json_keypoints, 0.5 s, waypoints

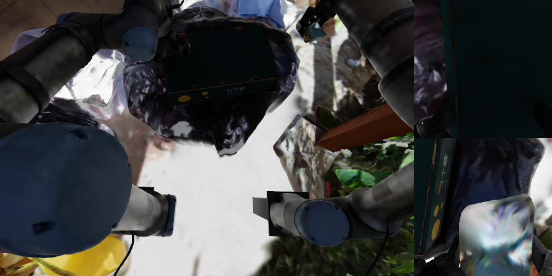R 656 -351 640, 0 9 -100, 46 -88 -8, 72. L 542 150 589, 6 -7 -100, 23 -97 8, 88. Camera 72 -2 1202, 27 3 -96, 3 -100 -2
{"right": {"points": [656.0, -361.8, 759.6, 634.5, -309.7, 644.1, 677.2, -391.4, 636.3]}, "left": {"points": [534.1, 158.6, 708.7, 554.0, 97.9, 593.8, 529.6, 202.2, 584.8]}}

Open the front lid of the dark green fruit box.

{"right": {"points": [655.9, -361.8, 759.8, 643.8, -327.5, 642.5, 667.9, -373.6, 638.1]}, "left": {"points": [534.3, 158.5, 703.1, 554.0, 97.9, 588.1, 529.5, 202.2, 579.2]}}
